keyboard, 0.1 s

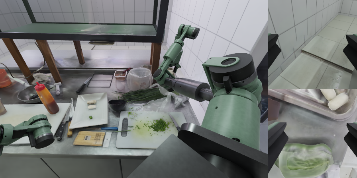R 274 492 860, 0 98 20, 98 -5 21, 68. L -626 455 139, -83 25 -49, -51 0 86, 74. Base. Head -41 37. Camera 631, 0 60 80, 100 1 0

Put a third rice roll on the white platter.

R> d7 f13 w17 e2 j1
